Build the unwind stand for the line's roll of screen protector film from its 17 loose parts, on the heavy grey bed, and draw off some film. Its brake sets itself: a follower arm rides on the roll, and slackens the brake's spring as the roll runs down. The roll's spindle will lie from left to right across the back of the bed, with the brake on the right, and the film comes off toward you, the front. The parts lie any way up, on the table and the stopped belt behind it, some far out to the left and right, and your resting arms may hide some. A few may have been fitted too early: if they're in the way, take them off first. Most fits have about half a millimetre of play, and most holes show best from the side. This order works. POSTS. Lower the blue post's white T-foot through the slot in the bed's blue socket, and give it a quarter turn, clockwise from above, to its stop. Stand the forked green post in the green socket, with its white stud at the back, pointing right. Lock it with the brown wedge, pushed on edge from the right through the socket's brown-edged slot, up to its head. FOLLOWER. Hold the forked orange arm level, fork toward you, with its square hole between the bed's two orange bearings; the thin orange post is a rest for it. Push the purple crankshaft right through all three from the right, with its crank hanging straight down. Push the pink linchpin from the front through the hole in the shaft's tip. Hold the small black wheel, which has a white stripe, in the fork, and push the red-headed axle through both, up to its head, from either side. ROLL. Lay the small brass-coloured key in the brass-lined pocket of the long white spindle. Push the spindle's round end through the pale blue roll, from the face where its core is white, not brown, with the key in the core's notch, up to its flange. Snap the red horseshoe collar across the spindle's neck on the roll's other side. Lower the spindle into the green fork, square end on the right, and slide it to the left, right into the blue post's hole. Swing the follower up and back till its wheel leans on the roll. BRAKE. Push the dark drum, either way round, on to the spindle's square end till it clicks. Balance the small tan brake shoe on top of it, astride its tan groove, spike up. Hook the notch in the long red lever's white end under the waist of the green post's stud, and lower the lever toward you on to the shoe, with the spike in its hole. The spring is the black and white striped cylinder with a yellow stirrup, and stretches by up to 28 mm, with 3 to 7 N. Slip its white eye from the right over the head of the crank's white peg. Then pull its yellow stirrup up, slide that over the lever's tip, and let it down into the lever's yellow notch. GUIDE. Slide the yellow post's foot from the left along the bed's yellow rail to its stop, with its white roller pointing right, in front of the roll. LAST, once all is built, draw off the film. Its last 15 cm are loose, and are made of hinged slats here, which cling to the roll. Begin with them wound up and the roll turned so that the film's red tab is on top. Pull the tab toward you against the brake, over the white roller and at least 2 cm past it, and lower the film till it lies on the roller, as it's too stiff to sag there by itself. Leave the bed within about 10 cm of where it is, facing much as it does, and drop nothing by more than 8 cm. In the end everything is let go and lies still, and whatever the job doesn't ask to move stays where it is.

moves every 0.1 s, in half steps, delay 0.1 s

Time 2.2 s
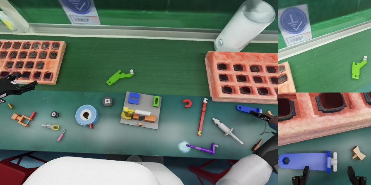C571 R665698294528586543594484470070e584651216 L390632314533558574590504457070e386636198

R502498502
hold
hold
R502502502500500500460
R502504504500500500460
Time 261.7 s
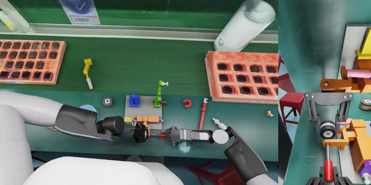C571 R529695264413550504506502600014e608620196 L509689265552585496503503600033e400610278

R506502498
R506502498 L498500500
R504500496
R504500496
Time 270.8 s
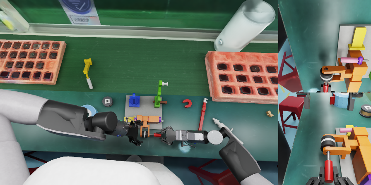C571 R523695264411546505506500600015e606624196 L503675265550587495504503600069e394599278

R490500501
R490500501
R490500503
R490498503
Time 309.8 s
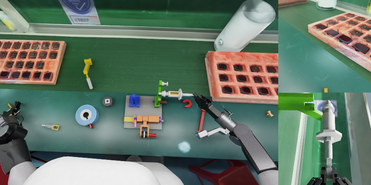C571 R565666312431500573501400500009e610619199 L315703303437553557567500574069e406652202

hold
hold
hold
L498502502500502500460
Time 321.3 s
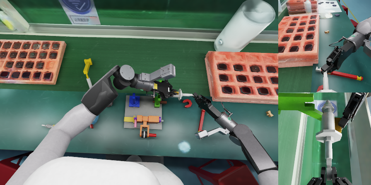C571 R565666312431500573501400500009e610619199 L544660309585553497497499400007e426647262

L498506500
L498504500
L498504500
L498504500
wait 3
L500502502500500502524
L500502502500500502524
L500498500500500500519
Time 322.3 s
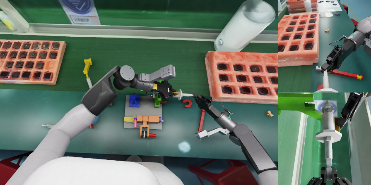C571 R565666312431500573501400500009e610619199 L544661309585553497497499400018e426647262

hold
hold
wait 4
L472474502
L442448504
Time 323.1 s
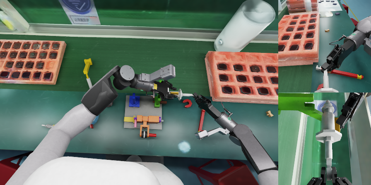C571 R565666312431500573501400500009e610619199 L543660309585553497497499400030e425646262

L444420509502498502540
L464406508502498502540
L486436503502500498528
L492478504502500498509
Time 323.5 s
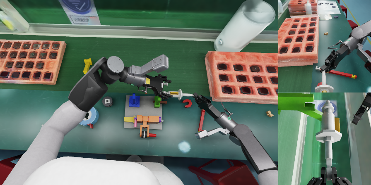C571 R565666312431500573501400500009e610619199 L535645309584554497497499400065e420643265

L498502502
L498502502
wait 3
L498500502502500502500e498498502
L496502502508502502500e494496502
L494504506514504501500e488494503
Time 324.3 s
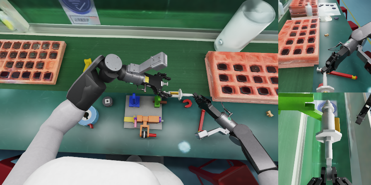C571 R565666312431500573501400500009e610619199 L534644310584553497497500400069e419642266

L490508507520508503500e482492503
L487510509526510506500e478488503
L482512505532512506500e472486502
L478514503537516508500e466484502
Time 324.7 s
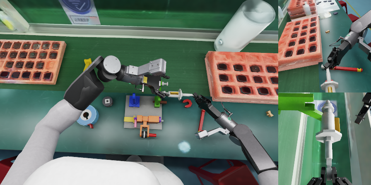C571 R565666312431500573501400500009e610619199 L532645312583555501491516402069e416640266

L472520502539520510500e462480500
L470522498541524512500e460478500
L463528492543528515500e456476499
L457532487545532517500e454474497
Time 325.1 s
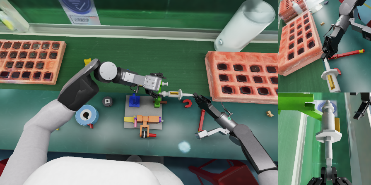C571 R565666312431500573501400500009e610619199 L526649312580560505474542413069e408636266

L451538483545536519500e452470495
L445546477543538521500e451468493
L436552474542542524500e451466491
L426556470540544528500e451466489
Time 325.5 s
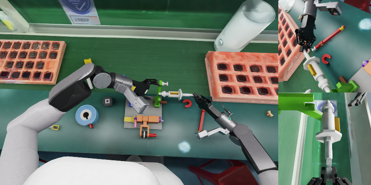C571 R565666312431500573501400500009e610619199 L516657308573568505447561441070e399631265

L418560471538544530500e453464487
L410560467534546532500e453464485
L402562466530548534500e455462483
L394560468526548534500e459462480
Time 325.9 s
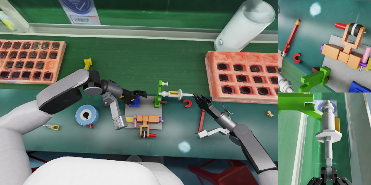C571 R565666312431500573501400500009e610619199 L499670301558581503421557479070e390624262

L388556471522546535500e461464478
L384552473520544535500e462464476
L384546473516542535500e464466476
L386540473512540535500e468468476
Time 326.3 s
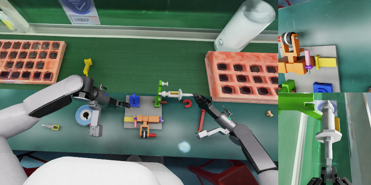C571 R565666312431500573501400500009e610619199 L476681296537593501408536516070e382617258

L390532477510538531500e472470476
L397526480508534530500e474472476
L403520482506530528500e477474477
L415514483503526524500e481478479
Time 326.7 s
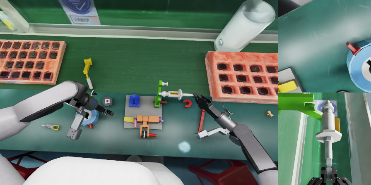C571 R565666312431500573501400500009e610619199 L454687291515599500411514543070e377611253

L427510486503522520500e485482481
L441506490503518516500e489486485
L459502490501512512500e491490491
L478502495500506508500e496494496
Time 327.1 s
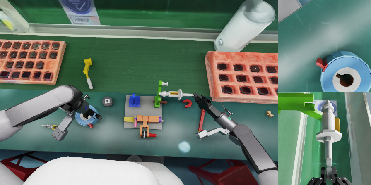C571 R565666312431500573501400500009e610619199 L440689289502600501417501556070e374608250

L492500498e500498500
hold
hold
hold
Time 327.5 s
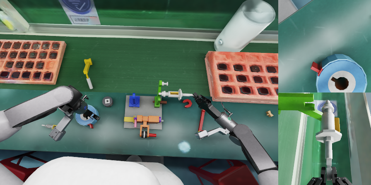C571 R565666312431500573501400500009e610619199 L438689289500600501418499557070e373607249

hold
L500504498e500496500
L498510492e498486502
L493518486e494472504
L487522485e494464504
L483524485498502500500e494462502
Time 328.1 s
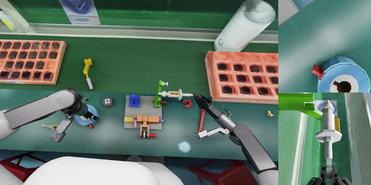C571 R565666312431500573501400500009e610619199 L438692287500600501418500557070e373604250

L483520487e494466500
L486512493500500500500e496476498
L492504498e496488496
hold
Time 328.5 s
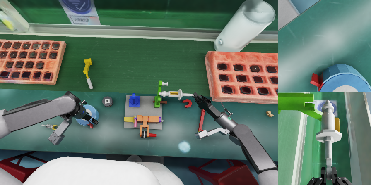C571 R565666312431500573501400500009e610619199 L435695285501600500418500558070e372598250

hold
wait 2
L500504500500500500494
L500508500500500500494
L500510500
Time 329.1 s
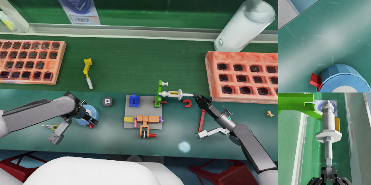C571 R565666312431500573501400500009e610619199 L435695285501600501418500558067e372598250

L500512498
L502512498
L502512498
L500510498e503488510
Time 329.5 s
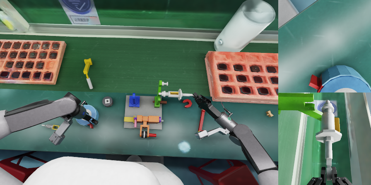C571 R565666312431500573501400500010e610619199 L435697285501600501418500558064e372599251

L500510498e503486512
L498508504
L500508504
L500508502500500500489
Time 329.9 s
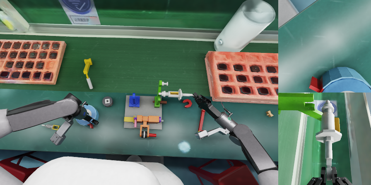C571 R565666312431500573501400500010e610619199 L435699285501600500418500558064e373597252

L500510500500500500489
L500510498500500500492
L500506498
Le502492508
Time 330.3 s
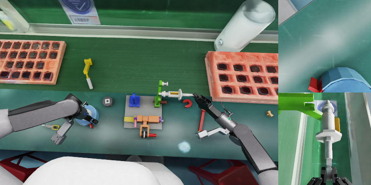C571 R565666312431500573501400500010e610619199 L435700285501600501418500558053e373598252

Le502490508
hold
hold
hold
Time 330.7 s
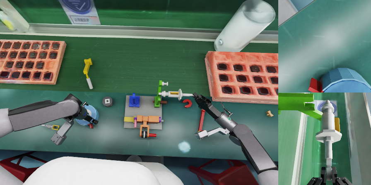C571 R565666312431500573501400500010e610619199 L435700285501600501418500558053e373597253

L500502500500500500475
L500502500500500500475
L500500500500500500484
L502500500500500500485
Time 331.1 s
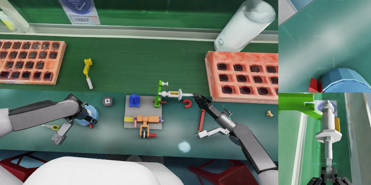C571 R565666312431500573501400500010e610619199 L435701285501600500418500558044e373597253

L502500500500500500485
L502500500500500500485
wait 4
L500460500
L500420500
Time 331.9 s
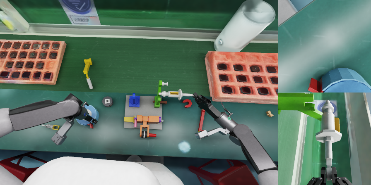C571 R565666312431500573501400500010e610619199 L435700284500600500418501558043e373596253

L500396508
L501394514
L501436512
L499474514
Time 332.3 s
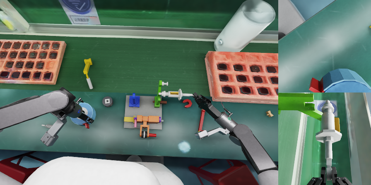C571 R565666312431500573501400500010e610619199 L435683283501600499418501557043e371591249

L498496504
L498496502
hold
hold
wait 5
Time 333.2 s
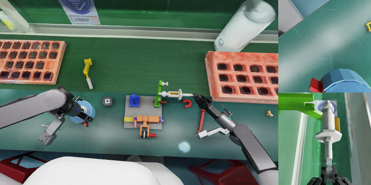C571 R565666312431500573501400500010e610619199 L435681284501600500418500558043e370590248

L502502500500500498490e500502500
L508502500498498496490e500504500
L514504497496496492490e500508500
L524508497493496488490e500514500
L530510494491494485490e500518500
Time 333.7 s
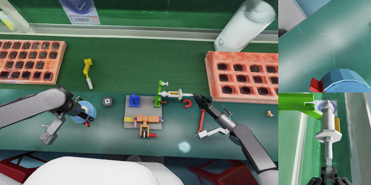C571 R565666312431500573501400500010e610619199 L437681284505600499418505557043e370591248

L536510494489492481490e500520498
L542508493489490477490e500524496
L546506495488490475490e500528494
L550506495486488473490e502532494
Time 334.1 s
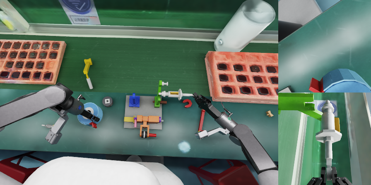C571 R565666312431500573501400500010e610619199 L445682283519598492417521551043e370595248

L550502499484484469490e502534492
L552498501482482467490e501536488
L548494505484480465490e501536484
L547490507484480463490e501536480
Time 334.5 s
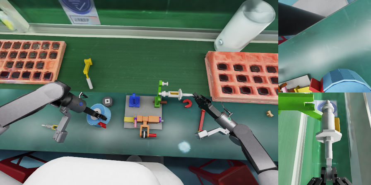C571 R565666312431500573501400500010e610619199 L455682283541590486419544539043e370601245

L541488512482478461490e500536474
L531484518482474461490e500536470
L521480521483472459490e500534466
L510478527485472459490e498530462
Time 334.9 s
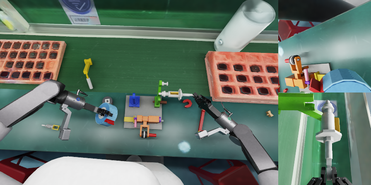C571 R565666312431500573501400500010e610619199 L463678286567573485430568521043e370608240

L494478532486468461490e500528460
L480476537486466463490e499524456
L466476538488466463490e499522454
L450476539492466464490e499516452
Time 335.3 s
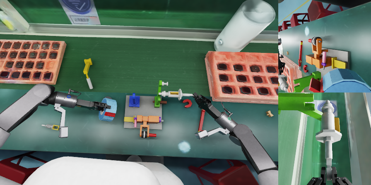C571 R565666312431500573501400500010e610619199 L462672294586551496449586501043e370613232

L438476538492464466490e499512450
L424478535494464468490e499506450
L410478532496464470490e499502450
L399478526496464472490e499498450
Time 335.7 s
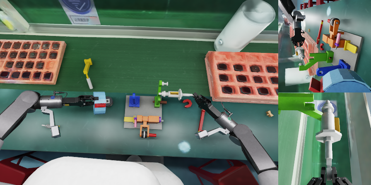C571 R565666312431500573501400500010e610619199 L449667302594531517471595488043e369615222

L393478519499464476490e499492452
L389476513501466480490e497488454
L384476507503468482490e497484458
L382472501505470484490e498482460
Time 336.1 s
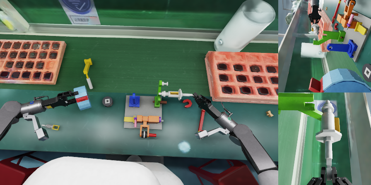C571 R565666312431500573501400500010e610619199 L428661306591516539490598484043e369613213

L385470495505472488490e498480462
L389466491505472490490e498478464
L397464486507476492490e498476468
L405466484508478494490e498476474
